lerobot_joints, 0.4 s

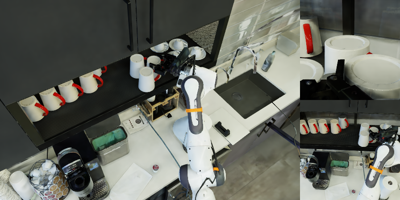R joints -11 29 -24 -39 86 118 117, 779 -136 764, 86 51 -6, 51 -86 0, 74. Camera -43 352 1618, 54 -31 -78, -49 -87 0
{"j1.pos": -11.0, "j2.pos": 29.1, "j3.pos": -24.4, "j4.pos": -39.0, "j5.pos": 85.8, "j6.pos": 117.6, "j7.pos": 117.2, "grip.pos": 84}

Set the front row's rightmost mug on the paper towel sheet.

{"j1.pos": -11.2, "j2.pos": 30.3, "j3.pos": -26.8, "j4.pos": -36.1, "j5.pos": 83.9, "j6.pos": 119.7, "j7.pos": 121.0, "grip.pos": 39}
